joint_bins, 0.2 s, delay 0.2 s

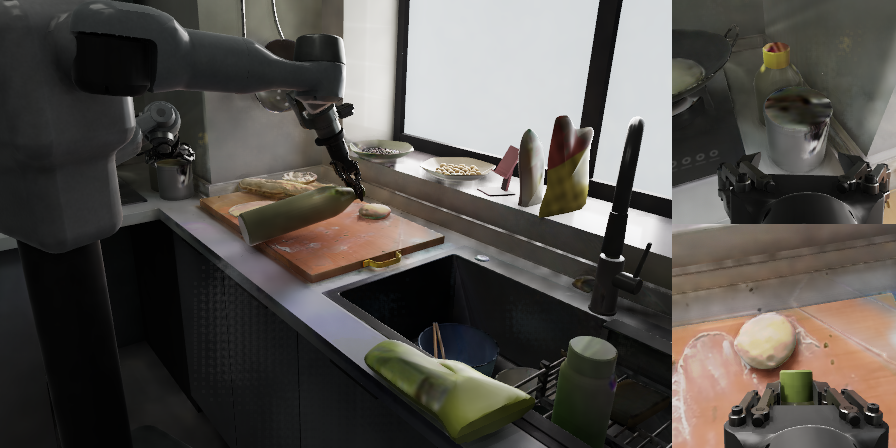R joints 20 68 -67 58 148 -13 69, 704 -177 101, 36 -21 -91, -50 -87 1, 34. L joints 45 -70 -16 -99 -60 31 -82, 566 388 131, 54 61 -58, 75 -66 0, 89. Camera -490 -921 553, 77 53 -35, 56 -83 0

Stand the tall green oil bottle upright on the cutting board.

136 125 137 131 130 121 139 0 128 128 128 128 128 128 128 255
